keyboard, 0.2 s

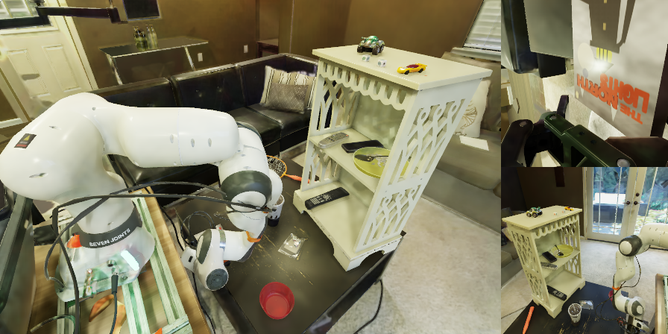R -261 898 644, -44 55 72, 28 84 -47, 85. Camera 912, -1 59 81, 100 2 0

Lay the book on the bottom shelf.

> s1 x40
